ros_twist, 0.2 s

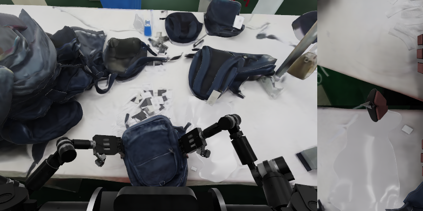R 384 -261 177, -73 -13 -67, 61 32 -72, 110, tips -37 85 165, 37 205 224, 33 232 200, 34 250 167. L 340 323 151, -71 -32 -63, -70 23 67, 111, tips -32 -92 164, 29 -212 209, 23 -239 185, 22 -256 153. Camera 28 -8 1390, 49 1 -87, 1 -100 0

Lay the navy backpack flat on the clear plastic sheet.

right_twist: {linear: {x: 0.014, y: -0.079, z: -0.001}, angular: {x: 0.00, y: 0.00, z: 0.00}}
right_gripper: {position: 0.112}
right_thumb: {thumb_x: 0.000, thumb_y: 0.000, thumb_z: 0.000}
right_index: {index_x: 0.000, index_y: 0.000, index_z: 0.000}
right_middle: {middle_x: 0.000, middle_y: 0.000, middle_z: 0.000}
right_ring: {ring_x: 0.000, ring_y: 0.000, ring_z: 0.000}
left_twist: {linear: {x: 0.022, y: -0.079, z: -0.001}, angular: {x: 0.00, y: 0.00, z: 0.00}}
left_gripper: {position: 0.113}
left_thumb: {thumb_x: 0.000, thumb_y: 0.000, thumb_z: 0.000}
left_index: {index_x: 0.000, index_y: 0.000, index_z: 0.000}
left_middle: {middle_x: 0.000, middle_y: 0.000, middle_z: 0.000}
left_ring: {ring_x: 0.000, ring_y: 0.000, ring_z: 0.000}
